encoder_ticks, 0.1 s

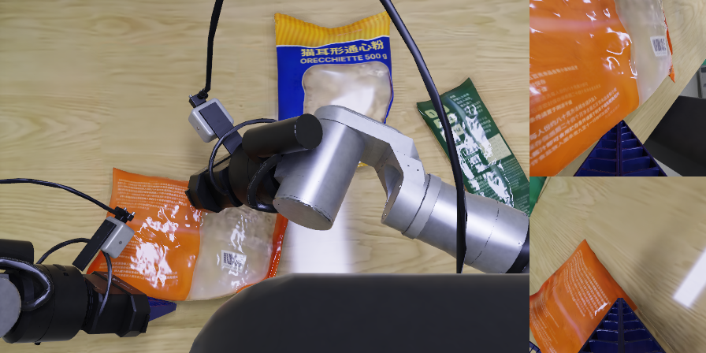R joints -42 -20 57 -91 -46 56 -61, 309 116 28, 15 59 -79, 57 -71 -42, 2. L joints 19 45 -12 -117 76 65 105, 138 154 21, 2 -67 -74, -35 -70 62, 3. Camera 142 22 870, 20 0 -98, -1 -100 0
1568,1816,2691,1009,1519,2687,1359,2,2268,2557,1907,721,2916,2788,3238,3

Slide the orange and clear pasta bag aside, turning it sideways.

1569,1812,2692,1011,1497,2690,1349,3,2286,2555,1905,700,2907,2782,3235,3
